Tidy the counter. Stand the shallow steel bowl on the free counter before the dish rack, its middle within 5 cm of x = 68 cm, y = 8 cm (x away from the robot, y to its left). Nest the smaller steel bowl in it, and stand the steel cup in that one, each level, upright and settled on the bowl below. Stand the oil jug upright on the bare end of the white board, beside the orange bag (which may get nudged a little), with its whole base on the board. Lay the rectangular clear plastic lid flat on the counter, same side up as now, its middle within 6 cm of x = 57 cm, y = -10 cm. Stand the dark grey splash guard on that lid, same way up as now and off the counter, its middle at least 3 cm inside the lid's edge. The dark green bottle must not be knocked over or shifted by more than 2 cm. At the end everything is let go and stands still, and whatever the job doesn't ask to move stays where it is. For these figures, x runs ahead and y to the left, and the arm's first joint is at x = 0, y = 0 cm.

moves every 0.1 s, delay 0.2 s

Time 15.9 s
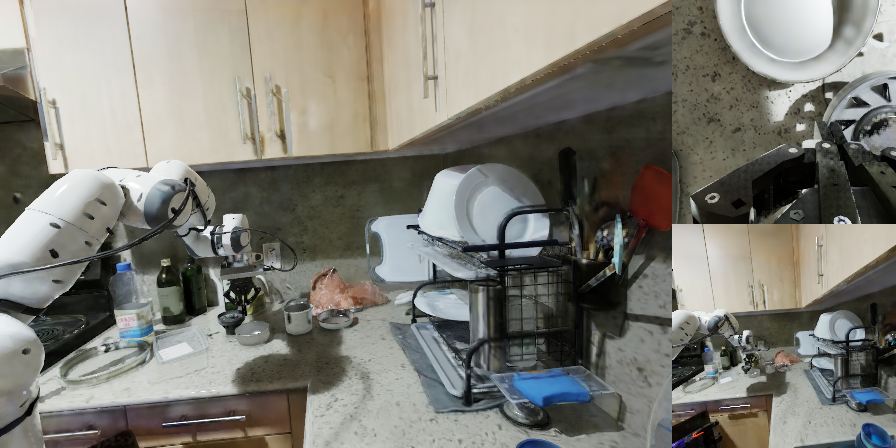C507 R413609525499600499403499475003e401501413

R498505502
R498505502
R498504502
R498504502
R494502500
R491499498
R483492495
R476486491
R465480485500499500496
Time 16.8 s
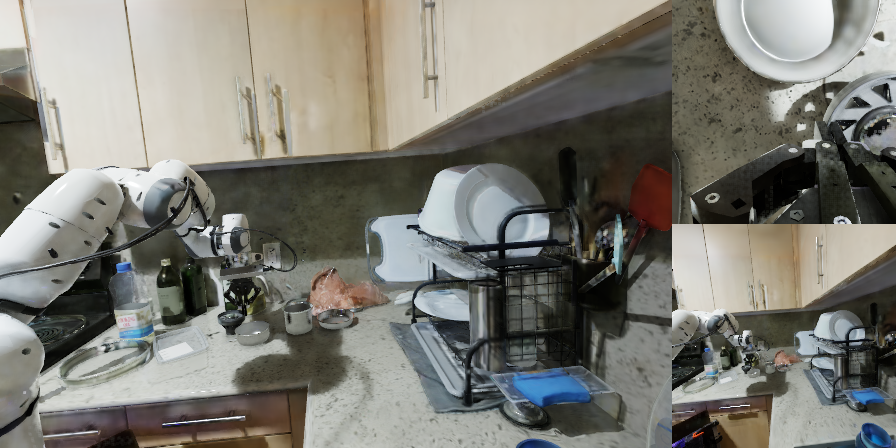C507 R413608525500600500403500476004e400499413

R459475479
R456475475500496500496
R454478472500494500496
R458482471500493501496
R458487470499492501496
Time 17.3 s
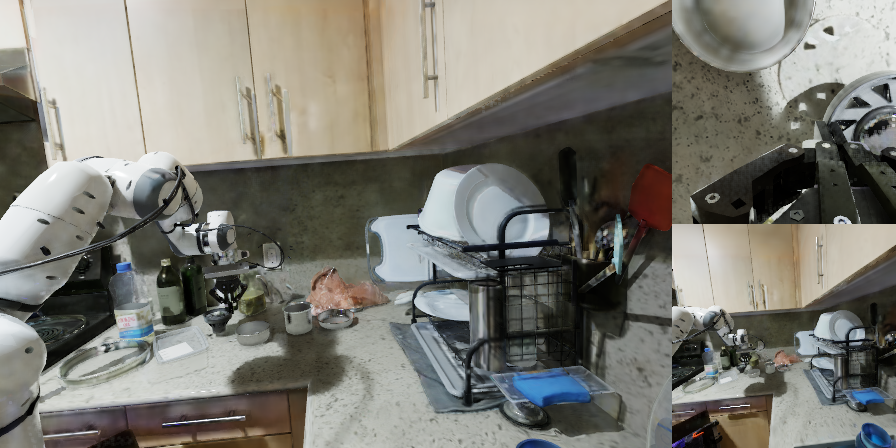C507 R399604521500600501404501471004e396494410

R458490470499491501496
R459491472499490501496
R469492477500492501496
R474493480500493501496
R479495482500493501496
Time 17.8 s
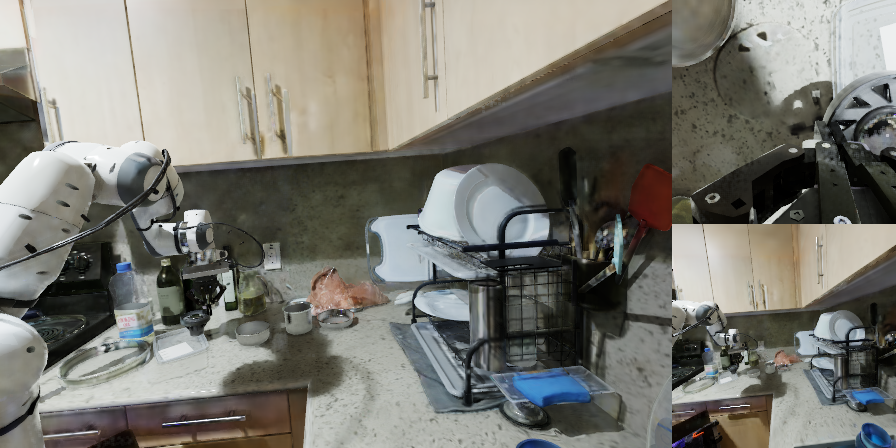C507 R384602514501600500407501462004e391488405

R481496484500493501496
R482496485500493501496
R486495488500494501496
R490497491500496501496
R494499493500497501496
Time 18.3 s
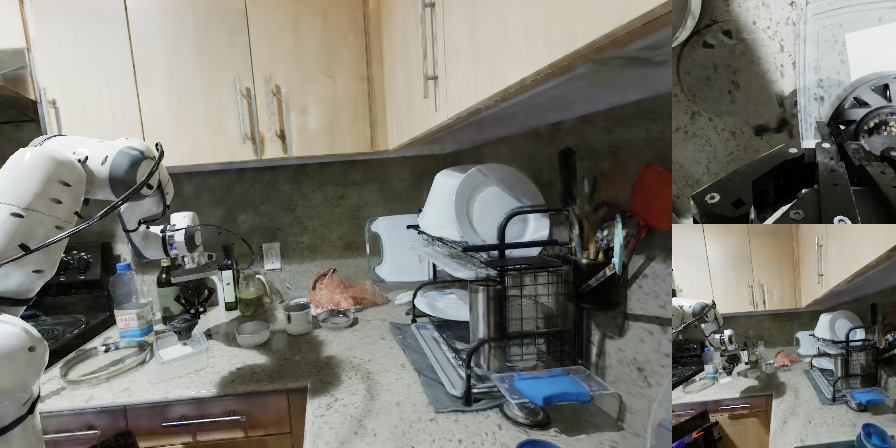C507 R377604510501600500410501457004e389486403

R496501494
R497502495
R497503496
R498502497
R499501498
